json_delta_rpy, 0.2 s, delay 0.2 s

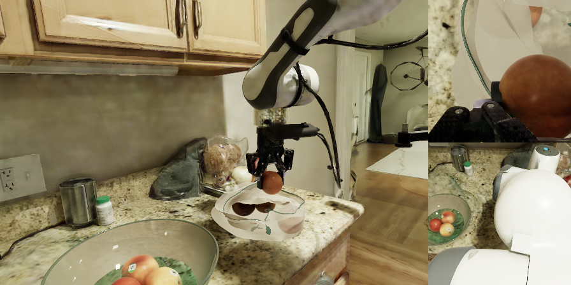R 563 -275 117, 2 1 -100, 61 79 2, 61. Camera 319 390 366, 53 -83 -17, -85 -53 -6

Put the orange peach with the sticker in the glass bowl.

{"arm": {"position": {"x": 0.0, "y": 0.4, "z": 0.4}, "grip": 0.69}}
